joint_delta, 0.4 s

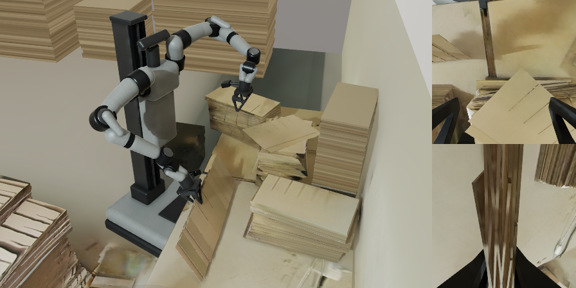R joints -40 76 -74 -120 -26 23 -23, 391 -245 175, 47 11 -87, 83 29 48, 20. L joints -79 81 -74 -110 -10 -57 -71, 301 240 386, -11 -7 -99, -23 97 -5, 89. Camera 1167 -1290 1361, -45 69 -56, 84 55 0

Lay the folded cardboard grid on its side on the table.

R612511566644515403758480 L535498591553369303586501
